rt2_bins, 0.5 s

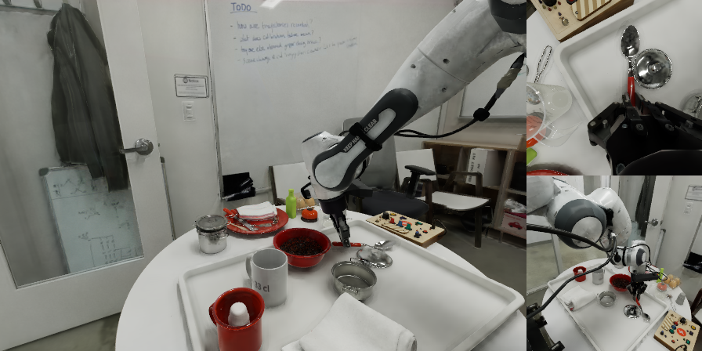R 675 -86 27, -18 -25 -95, -86 50 3, 15. Camera 225 436 415, 85 -46 -25, -48 -88 -3

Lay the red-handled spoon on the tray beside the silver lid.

0 128 128 128 128 128 128 254
